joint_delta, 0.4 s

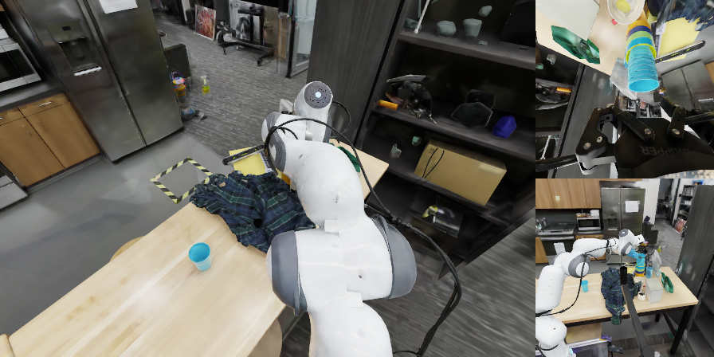R joints -43 28 -12 -81 11 155 -6, 521 -687 369, 43 -58 -70, 80 60 0, 88. Camera 142 37 904, 40 -56 -73, -80 -59 1

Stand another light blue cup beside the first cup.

R496525509535514481484501
